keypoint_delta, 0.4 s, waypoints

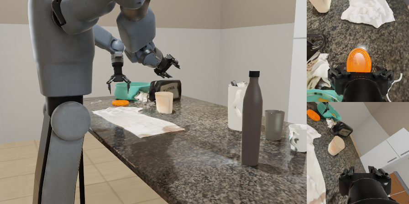R 90 102 1326, 47 34 81, 67 -74 -8, 44. L -205 276 1875, 7 94 -33, -98 0 -22, 102. Camera 331, 0 17 99, 100 0 0

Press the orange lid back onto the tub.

R500500500497503500503497500 L506555489495499499504499498
